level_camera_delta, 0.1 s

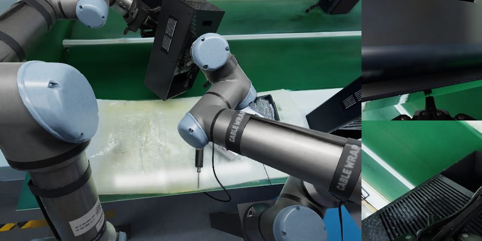R 92 489 530, 4 68 73, -72 53 -45, 1. L -35 503 644, 74 67 7, -61 71 -35, 0. Camera 753, 4 89 45, 100 -5 0

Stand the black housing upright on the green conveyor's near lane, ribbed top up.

R503506512506505495499 L522506515505506493499
